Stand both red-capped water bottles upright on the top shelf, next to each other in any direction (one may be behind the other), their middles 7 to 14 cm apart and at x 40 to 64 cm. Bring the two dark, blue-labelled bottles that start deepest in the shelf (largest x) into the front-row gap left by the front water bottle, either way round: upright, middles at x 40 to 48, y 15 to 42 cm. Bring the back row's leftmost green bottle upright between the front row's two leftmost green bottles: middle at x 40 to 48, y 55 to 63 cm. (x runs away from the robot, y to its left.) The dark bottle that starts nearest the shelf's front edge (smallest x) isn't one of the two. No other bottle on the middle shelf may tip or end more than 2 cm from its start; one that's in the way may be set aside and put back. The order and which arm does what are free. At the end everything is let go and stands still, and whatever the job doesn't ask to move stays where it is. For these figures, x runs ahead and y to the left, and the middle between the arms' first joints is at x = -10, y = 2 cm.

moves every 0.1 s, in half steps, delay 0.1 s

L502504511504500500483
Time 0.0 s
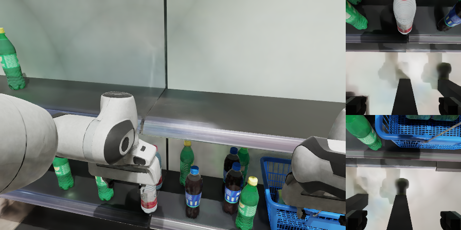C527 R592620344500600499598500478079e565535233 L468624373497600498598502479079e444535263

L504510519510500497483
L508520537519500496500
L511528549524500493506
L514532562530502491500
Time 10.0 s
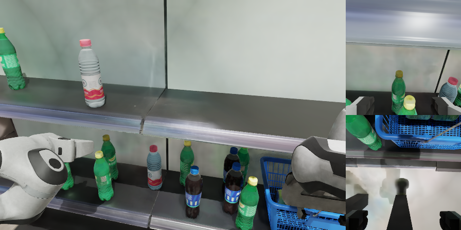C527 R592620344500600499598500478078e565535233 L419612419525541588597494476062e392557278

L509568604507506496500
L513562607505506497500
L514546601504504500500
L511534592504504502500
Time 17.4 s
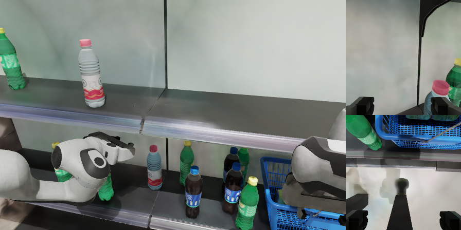C527 R592620344500600499598500478078e565535233 L456630446554533578581504442062e381580323

L560520499501508497500
L551518500503506498500
L538514501502504499500
L529512501501504497500
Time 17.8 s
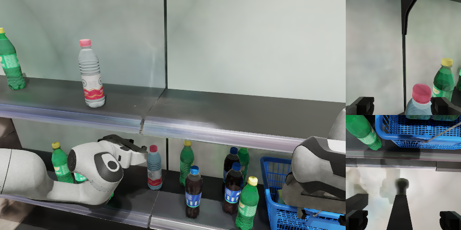C527 R592620344500600499598500478078e565535233 L468633445559531575578502437062e383584330

L511506503
hold
hold
hold
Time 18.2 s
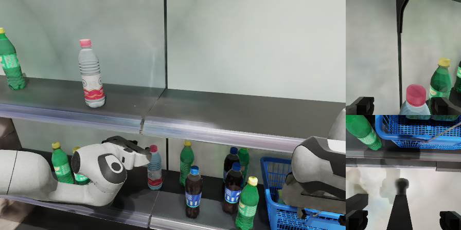C527 R592620344500600499598500478078e565535233 L471634445560530574577502436062e383586333

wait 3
L523512503499504498500
L545524505501506497500
L557530522503506493500
L552530536505504492500
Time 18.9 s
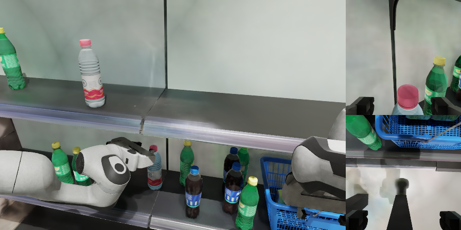C527 R592620344500600499598500478078e565535233 L477637446563529572575501434062e384589336

L532522534502504496500
L517514525
L505502509500500500460
L501502502502500499460
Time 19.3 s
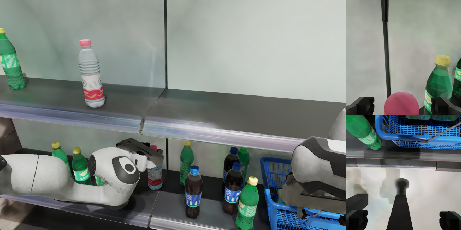C527 R592620344500600499598500478078e565535233 L483641451565527571574500432054e387596343

L500502500500500500460
L500502500500500500467
L500502500500500500467
L500502500500500500467
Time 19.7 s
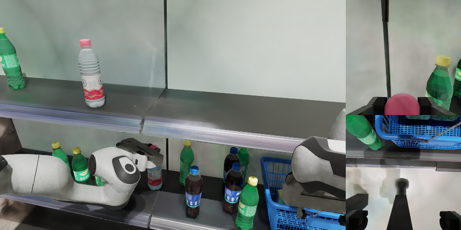C527 R592620344500600499598500478078e565535233 L483641451565526571574500432033e387595342

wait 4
L497480495
L492458491
L470434457
L452422431500502500490
L434434402
L430442395
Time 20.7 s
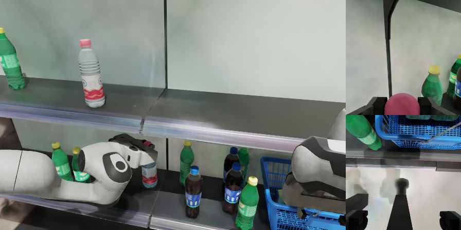C527 R592620344500600499598500478078e565535233 L476630442565527571573500432033e382587331

L434444395501498497490
L440444396
L442442395502496499490
L440440396501494502490
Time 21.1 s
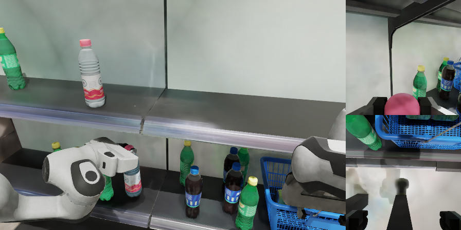C527 R592620344500600499598500478078e565535233 L462620421565526572574499433033e375582301

L445430400501492502490
L451422406500492500490
L463400427502492499490
L472386442502494499490
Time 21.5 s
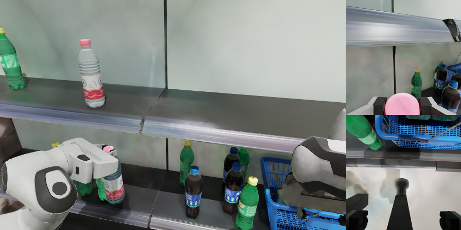C527 R592620344500600499598500478078e565535233 L450607402560526576578500438033e381579266

L483372464500494500490
L489368474499494498490
L493364485500492500490
L498364489500492500490
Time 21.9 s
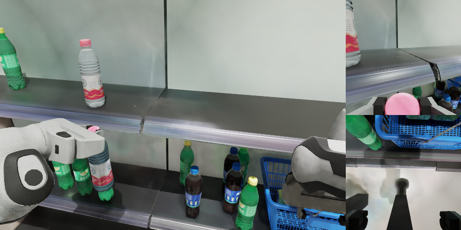C527 R592620344500600499598500478078e565535233 L446582394556526579582500442033e392579247

L500364496498492501490
L502368499497492499490
L503366505500490500490
L506366506500490500490
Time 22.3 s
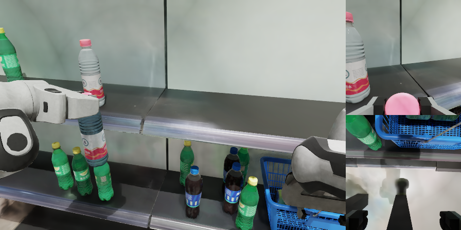C527 R592620344500600499598500478078e565535233 L446555393551526582585500447033e397573245

L513374518500490500490
L515382528500490500490
L524406560500490500490
L531422579499490498490
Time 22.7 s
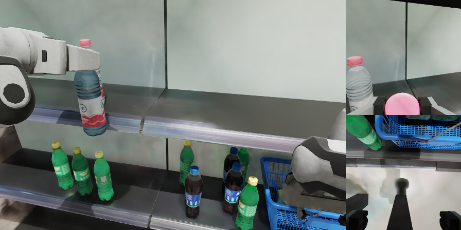C527 R592620344500600499598500478078e565535233 L447531397544526586589500454033e404560250

L538448606500488500490
L541464615502488499490
L539490607502488499490
L533502594502490499490
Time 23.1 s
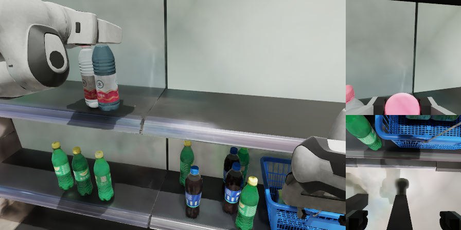C527 R592620344500600499598500478078e565535233 L455524419537527589593500462033e414543267

L521516562502492499490
L516522542502494499490
L509522515
L505520504502498499490
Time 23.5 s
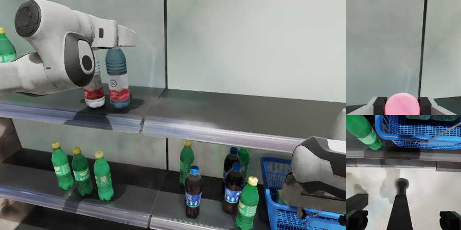C527 R592620344500600499598500478078e565535233 L458529431532527591594500467033e421536278

L502504499
L504500500
L504500500
L504500500
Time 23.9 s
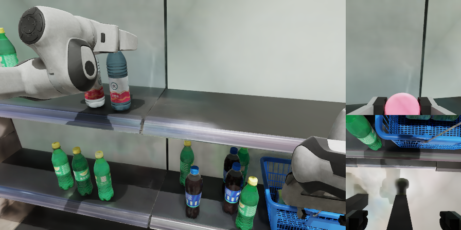C527 R592620344500600499598500478078e565535233 L458530431531526591595500468033e421535279

L504500500
L504500500
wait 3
L502500499500498500514
L502500499500498500513
L500500500500500500513
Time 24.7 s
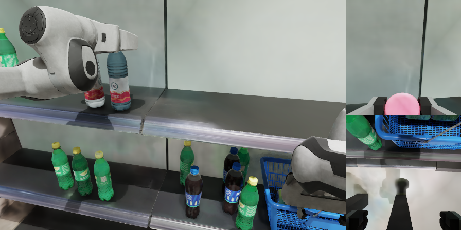C527 R592620344500600499598500478078e565535233 L459530431531526592595500468037e422535279

hold
hold
hold
hold
